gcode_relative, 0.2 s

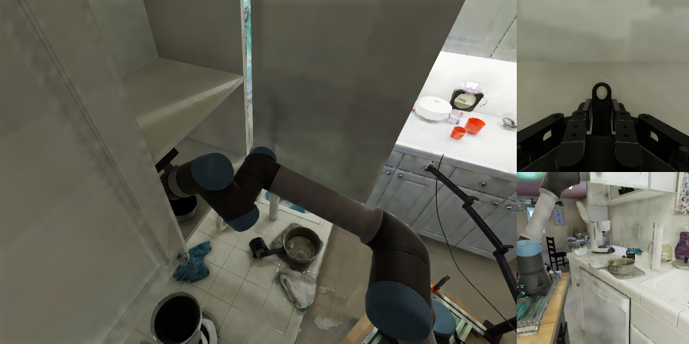R 694 505 543, 70 34 -62, 43 -90 0, 22. Camera 156 572 1096, 54 -44 -72, -63 -77 0

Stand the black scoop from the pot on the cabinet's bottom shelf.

G91 G1 X0.0 Y0.0 Z0.0 A0.0 B0.0 C0.0 S0.2
